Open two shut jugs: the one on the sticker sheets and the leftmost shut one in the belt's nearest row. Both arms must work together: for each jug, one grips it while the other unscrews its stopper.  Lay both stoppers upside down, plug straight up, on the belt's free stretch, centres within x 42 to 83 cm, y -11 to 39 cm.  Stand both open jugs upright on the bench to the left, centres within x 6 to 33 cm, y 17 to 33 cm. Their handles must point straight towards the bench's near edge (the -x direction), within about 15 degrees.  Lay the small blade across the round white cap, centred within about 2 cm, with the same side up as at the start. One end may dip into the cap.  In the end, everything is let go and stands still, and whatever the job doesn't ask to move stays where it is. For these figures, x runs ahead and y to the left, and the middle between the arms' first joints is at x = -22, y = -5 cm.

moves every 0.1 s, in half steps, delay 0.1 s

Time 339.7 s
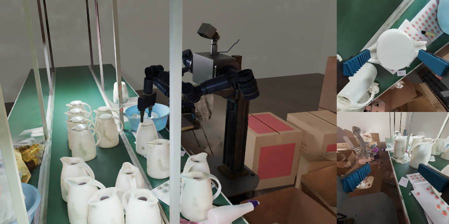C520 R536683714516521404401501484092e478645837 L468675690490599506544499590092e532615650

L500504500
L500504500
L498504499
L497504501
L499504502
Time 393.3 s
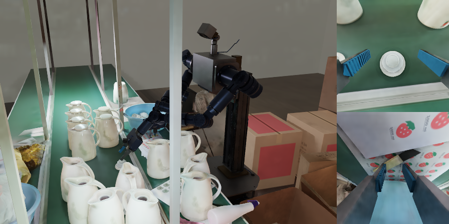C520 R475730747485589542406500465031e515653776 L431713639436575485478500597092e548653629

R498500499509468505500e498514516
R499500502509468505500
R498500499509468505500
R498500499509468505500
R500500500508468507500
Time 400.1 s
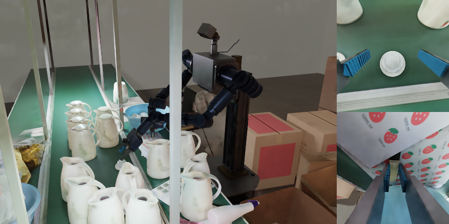C520 R476730745500594533400500499016e507652781 L431713639436575485478500597092e548653629

R492500504500500500504
R486498510
R487498508
R489498507
R494490504
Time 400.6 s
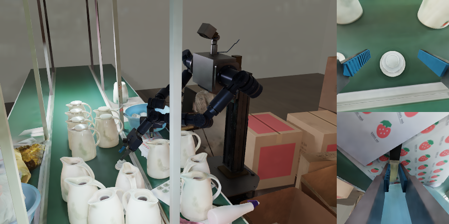C520 R473730746499594533400500499016e506652781 L431713639436575485478500597092e548653629

R497482501
R503478497
R506476494
R509476493
R511476493e510500491
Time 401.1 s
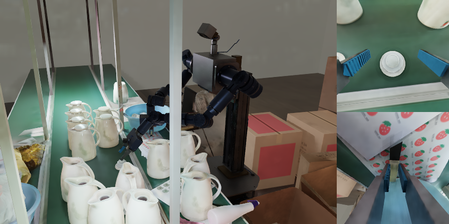C520 R474725746499594533400500499016e505652782 L431713639436575485478500597092e548653629

R509476493e512500490
R510476491
R510474491
R508478494
R503490497
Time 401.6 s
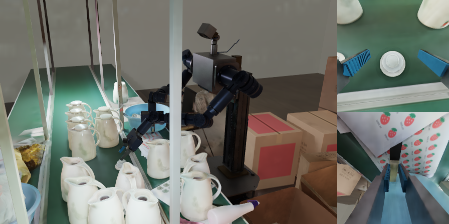C520 R476719744499594533400500499016e506651780 L431713639436575485478500597092e548653629

hold
hold
hold
R498500499e499500502
R491502495497496501500e497500503
R481504489493488502500e495504509
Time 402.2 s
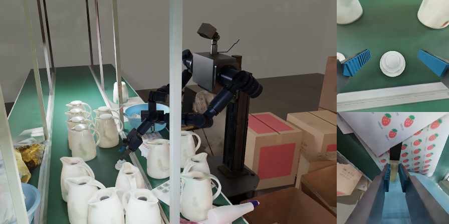C520 R476718743499594533400500499016e506651780 L431713639436575485478500597092e548653629

R470504483490482505500e492506512
R463506478489478507500e490506516
R456506474487472508500e488508517
R449502469486466510500e486510522
R447500464485462512500e485510524
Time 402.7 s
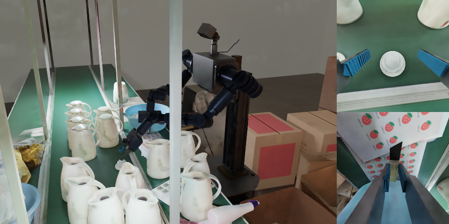C520 R467719737488597521403493477016e503652784 L431713639436575485478500597092e548653629

R446496462485456514500e483512530
R445494459486450516500e482512534
R448490456486448521500e482512534
R454486452488444521500e483512536
R459482449491440524500e483510536
